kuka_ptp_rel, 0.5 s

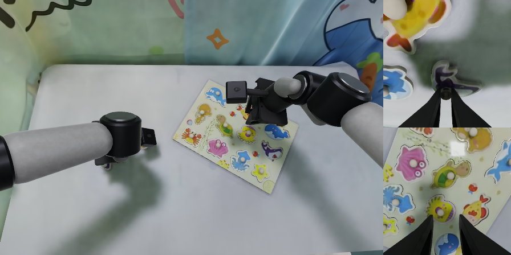R joints -42 56 -47 -97 -2 26 -67, 482 -235 97, 3 26 -97, 100 -9 1, 28. L joints -66 12 -94 -73 20 68 -44, 421 130 20, -5 34 -94, -98 -19 -1, 12. Camera 251 -48 607, 37 -7 -93, -5 -100 6

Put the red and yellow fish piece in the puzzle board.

R: GRIP(28.4)
L: PTP_REL {A1 -0.01, A2 0.48, A3 0.26, A4 -0.39, A5 0.14, A6 -0.37, A7 0.19}
L: GRIP(20.9)
